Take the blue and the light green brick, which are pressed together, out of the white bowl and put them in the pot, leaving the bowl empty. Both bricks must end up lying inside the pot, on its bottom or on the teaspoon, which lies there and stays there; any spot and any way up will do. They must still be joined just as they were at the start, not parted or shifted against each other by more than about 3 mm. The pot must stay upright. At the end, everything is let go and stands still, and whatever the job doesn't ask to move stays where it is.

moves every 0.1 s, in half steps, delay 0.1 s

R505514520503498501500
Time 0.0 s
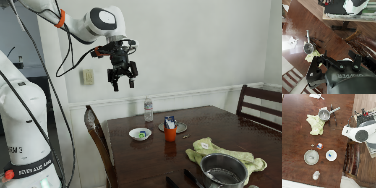C513 R485539429509596473421523556085e392450366

R509526539504494501500
R513542561505492502500
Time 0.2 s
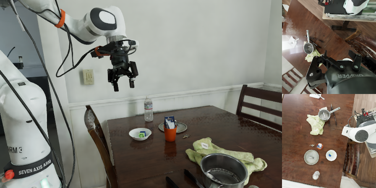C513 R485539430510596474420523556085e392450367

R514554576506490504500
R514554576506492504500
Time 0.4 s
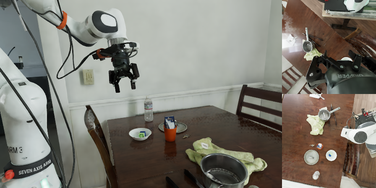C513 R486542433511596475419523554085e394449369

R515556580506494504500
R516554583506494504500
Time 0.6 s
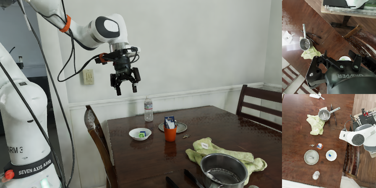C513 R487546439511597477417521552085e398448372

R517556587506494504500
R513542569506496504500
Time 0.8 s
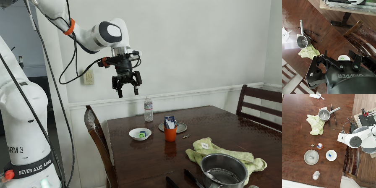C513 R488551444511597479416520550085e402447375

R513544569506498504492
R515546573506498504492
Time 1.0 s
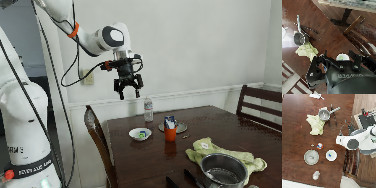C513 R489554449510597480415519549084e406447379

R516552581506496504494
R513544568505498502500
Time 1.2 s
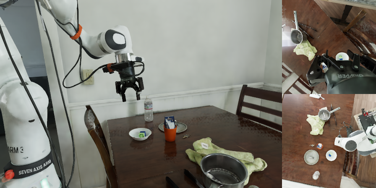C513 R490557453510598482414517548077e409447382

R513548569505498502495
R514552571505498502495
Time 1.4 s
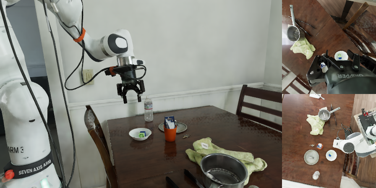C513 R491561458510598483413517546077e413447386

R515558580506496504500
R512546566504498505500
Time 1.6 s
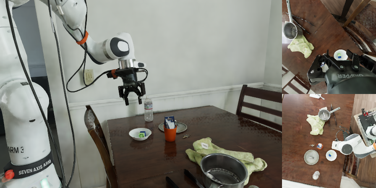C513 R492565462510598485412516545072e416447390

R513552568506498504500
R514554571506496504500
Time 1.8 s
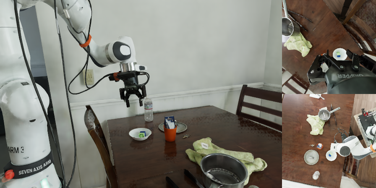C513 R493569467509599486411515544072e420448394

R516562577506496504500
R511550562505496502500
